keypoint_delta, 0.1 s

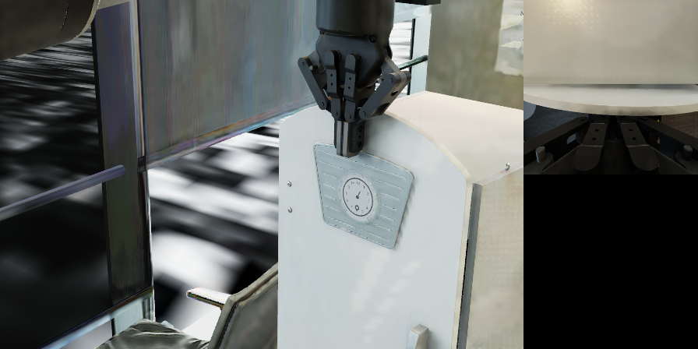R 88 224 741, -1 100 -1, 70 0 -71, 1. Camera 625, 0 34 94, 100 0 0

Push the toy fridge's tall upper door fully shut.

R505499501503500497496500504
